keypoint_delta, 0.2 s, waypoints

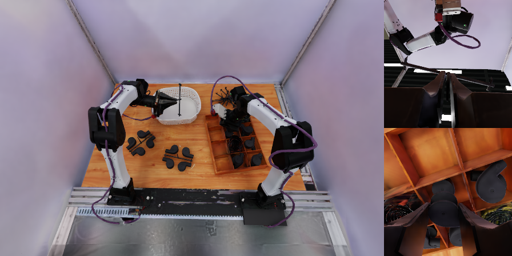R 184 756 449, -36 93 11, 19 -4 98, 40. L -91 594 491, 98 18 -10, 12 -9 99, 4. Camera 853, -2 86 51, 100 2 0

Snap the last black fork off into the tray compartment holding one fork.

R502516501511499527496504448 L500500500499500496501500505
